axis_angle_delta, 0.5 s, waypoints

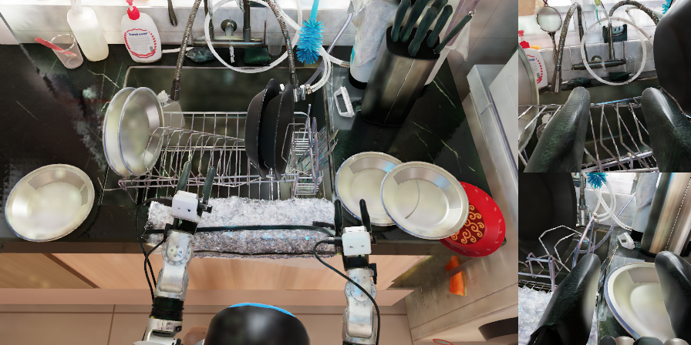R 358 -151 103, 98 15 13, 12 -97 19, 36. L 399 170 107, 97 -7 21, -4 -99 -12, 36. Camera -5 -7 864, 48 6 -88, 13 -99 1

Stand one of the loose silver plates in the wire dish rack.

right position: -3.6 -10.3 0.3; rotation: -0.91 0.41 0.00 31.4; gripper: 3.1
left position: -6.7 10.1 1.9; rotation: -0.87 0.18 0.46 35.9; gripper: 3.1
